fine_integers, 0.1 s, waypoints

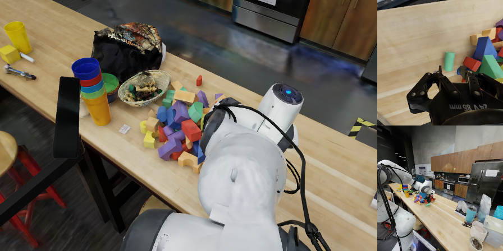R 387 74 95, 8 18 -98, 43 88 20, 54. Camera -187 -7 873, 61 29 -74, 42 -91 0
38732,7388,9535,6973,30073,3039,5438

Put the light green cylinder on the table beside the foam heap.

39107,8169,8427,7547,29736,3326,5456
